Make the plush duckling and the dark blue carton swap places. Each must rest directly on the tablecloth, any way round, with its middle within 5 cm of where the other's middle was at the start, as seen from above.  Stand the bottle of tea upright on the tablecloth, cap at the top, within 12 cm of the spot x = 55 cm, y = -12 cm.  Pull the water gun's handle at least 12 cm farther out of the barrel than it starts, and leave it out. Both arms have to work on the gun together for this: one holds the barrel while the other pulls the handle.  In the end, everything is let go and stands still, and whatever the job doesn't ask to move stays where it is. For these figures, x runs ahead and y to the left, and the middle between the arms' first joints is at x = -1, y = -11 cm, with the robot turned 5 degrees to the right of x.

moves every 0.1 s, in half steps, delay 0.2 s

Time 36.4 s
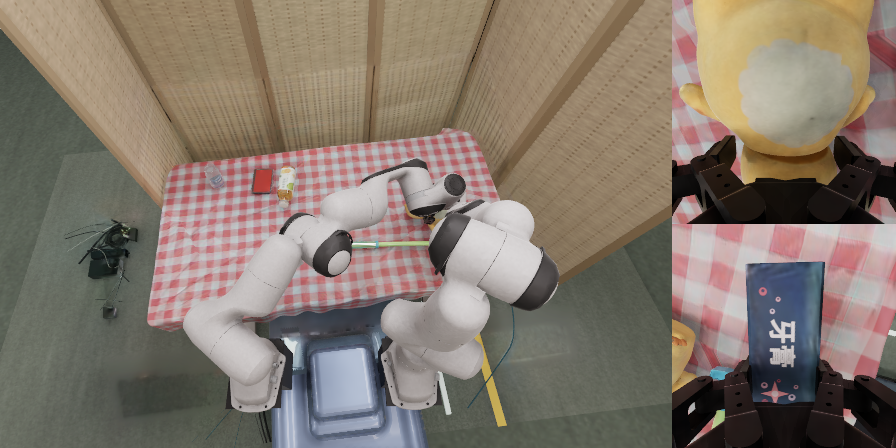C561 R619792382497598519534519408045e571647314 L587795430498594534481533407085e488705350

R421472504 L426436475496516509500
R425478498 L426460477494516510500
R410486492497500499490 L413478484494520510500
R409492488 L408490487493526508500
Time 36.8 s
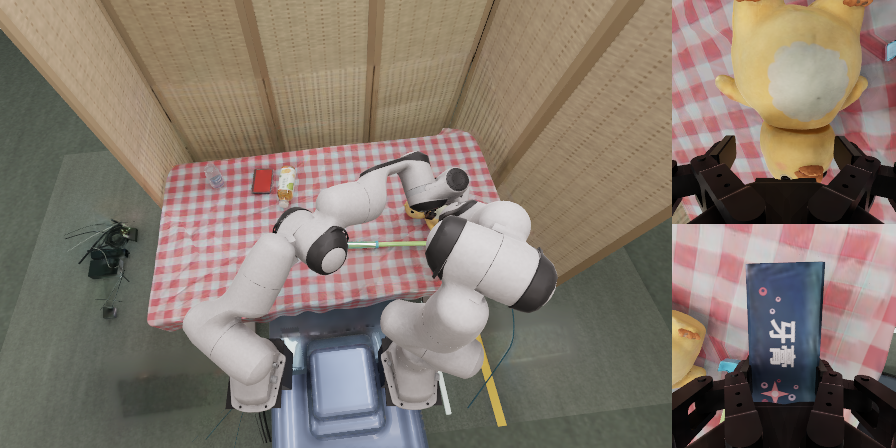C561 R614790385497598518534518408045e569646312 L584784429498593536478534409085e485696350

R401496490496500497490 L400496488493530508500
R425496489 L418494486494524505500
R426496491 L413492488495526507500
R427496493500500496490 L409490488495530507500
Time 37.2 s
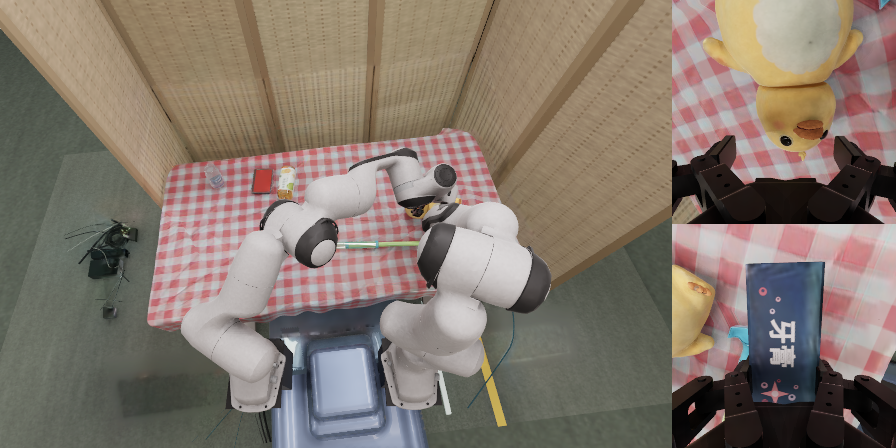C561 R601791385496599515534515407045e565645310 L574784431497594535469532410085e479689351

R416498494499500494490 L398492489496534509500
R431496493 L413490488496528506500
R427498494499500494490 L407490489498528505500
R427498493 L405490490499530507500
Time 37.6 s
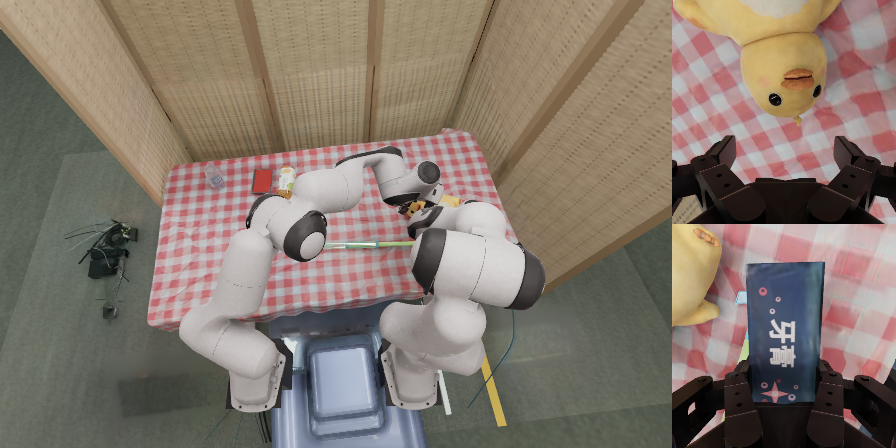C561 R590792386496599512534513407045e563645310 L563784433497594533459529414085e472683352

R419500494500500496490 L394492491498534510500
R434498493 L413492488499528507500
R431498493500500496490 L410492490499530507500
R428500492499500494490 L407492489499532507500
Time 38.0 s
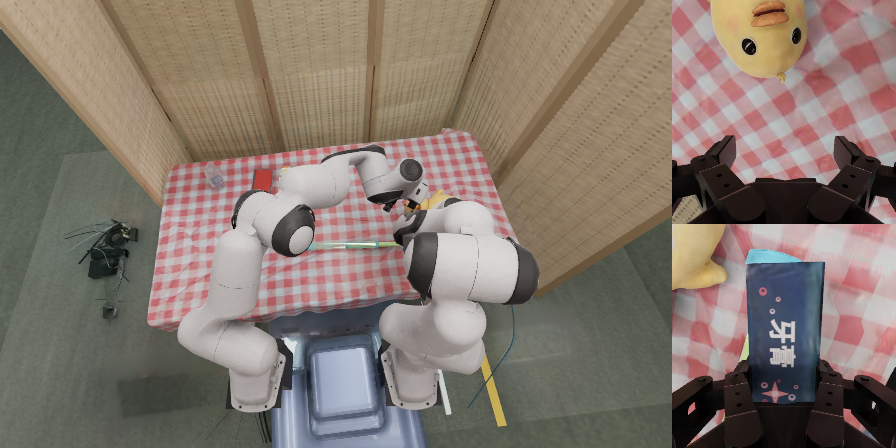C561 R578793387496599510534511407045e560645310 L551784435498594533449527419085e465678352

R419500490499502494490 L397492492500534509500
R434500489 L416490489499528507500
R431502484 L411490489499528507500
R431504479500500496490 L410490490499530507500
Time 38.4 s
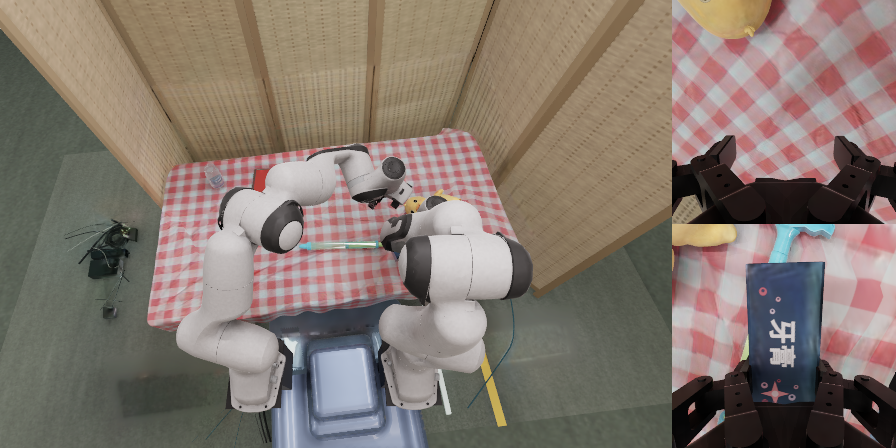C561 R567794387497600508534508406045e558645310 L540785438498594533439525425085e459674351

R422506475 L400492493500534509500
R437504478500500496490 L417492491499528507500
R434504476 L412492491499528507500
R434504476498500496490 L411492489499530507500
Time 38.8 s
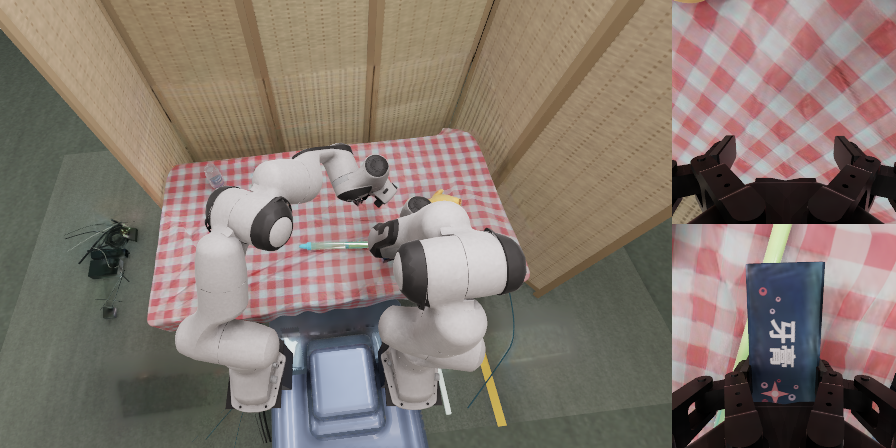C561 R556795386497600506534506406045e555645310 L528785440499594533430523432085e453670351

R423506472 L403492491500534509500
R440506475 L420492489501528506500
R434508473496500497490 L417492491501528506500
R432510472 L414494490500530509500
